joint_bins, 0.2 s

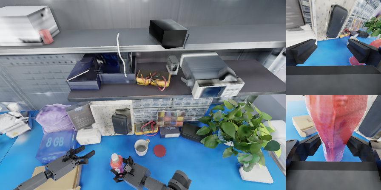R joints 102 -105 -124 -64 9 15 -10, 376 149 129, 48 73 -47, 83 -55 -1, 60. L joints 114 100 -95 -89 91 -26 -98, 445 310 174, 72 -55 -43, -46 -84 29, 74. Torso joints 117. Base. Camera 104 4 932, 72 0 -70, -1 -100 -1

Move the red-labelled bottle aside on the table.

121 129 129 117 126 133 126 65 128 128 128 128 128 128 128 255 128 128 128 128
